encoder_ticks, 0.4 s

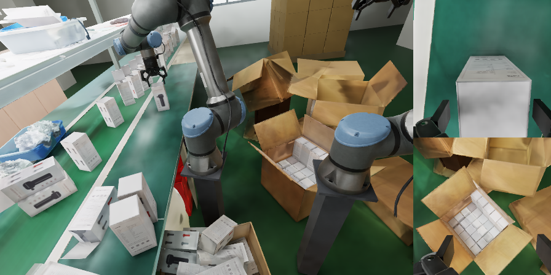R joints -73 -53 -111 -77 82 15, 367 -312 1174, 50 1 -87, -1 -100 -2, 87. L joints -35 -110 -91 -69 90 28, 457 669 898, -1 -1 -100, 44 -90 0, 88. Camera -565 2 1326, 75 30 -59, 27 -95 -13
1219,1448,783,1169,2983,2222,87,1648,797,1007,1264,3074,2367,88

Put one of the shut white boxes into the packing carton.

1219,1448,783,1169,2983,2222,87,1648,791,992,1286,3074,2367,81
